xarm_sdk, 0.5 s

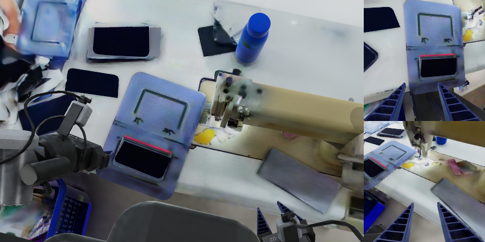R 208 -199 111, 71 41 -56, 50 -87 0, 45. L 259 203 110, 36 -29 -89, -17 -96 24, 59. Camera 139 -15 1134, 21 5 -98, 21 -98 0
right.set_servo_cartesian([208.0, -199.1, 110.6, -179.6, -55.6, 29.7])
right.set_gripper_position(371)
left.set_servo_cartesian([259.1, 203.3, 110.3, 164.8, -23.4, -4.0])
left.set_gripper_position(487)

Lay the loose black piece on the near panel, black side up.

right.set_servo_cartesian([208.1, -199.2, 110.5, -179.5, -55.6, 29.6])
right.set_gripper_position(366)
left.set_servo_cartesian([258.0, 206.7, 111.0, 164.0, -23.7, -3.6])
left.set_gripper_position(492)
